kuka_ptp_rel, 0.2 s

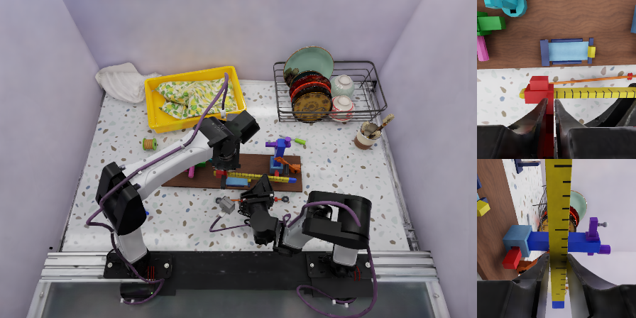R joints 74 103 21 72 64 -78, 243 -73 116, 98 16 -8, 9 -4 99, 18. L joints -50 103 95 -66 -17 -43, 263 39 161, 39 -1 -92, -7 -100 -2, 8. Camera -159 8 966, 49 -1 -87, 0 -100 1

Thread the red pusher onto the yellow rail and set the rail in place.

R: PTP_REL {A1 0.00, A2 0.00, A3 0.00, A4 -0.02, A5 -0.06, A6 0.09}
R: GRIP(2.7)
L: PTP_REL {A1 -0.52, A2 0.54, A3 0.62, A4 -0.14, A5 -0.26, A6 0.04}
L: GRIP(0.0)
